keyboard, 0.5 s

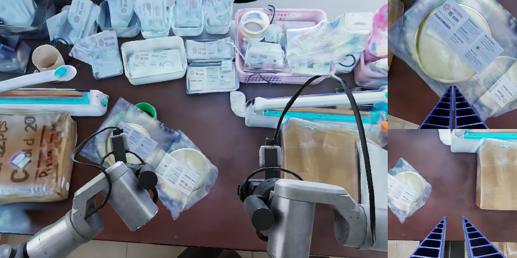R 161 829 163, 1 90 43, 100 0 -2, 30. L -165 911 215, -13 90 41, 97 3 25, 5. Camera 1028, 0 94 35, 100 0 0

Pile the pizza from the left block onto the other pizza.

L> d67 f4 s20 e8 l1 x5
